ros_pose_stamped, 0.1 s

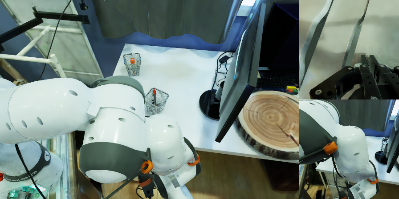R 406 22 -116, -14 87 -47, -10 46 88, 10. Camera 303 -320 764, 20 59 -78, 95 -33 0
pose: {position: {x: 0.4063, y: 0.0218, z: -0.1159}, orientation: {x: 0.079, y: -0.852, z: -0.516, w: 0.037}}
gripper: {position: 0.0104}

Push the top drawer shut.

pose: {position: {x: 0.4125, y: 0.0301, z: -0.1179}, orientation: {x: 0.072, y: -0.853, z: -0.515, w: 0.032}}
gripper: {position: 0.0097}
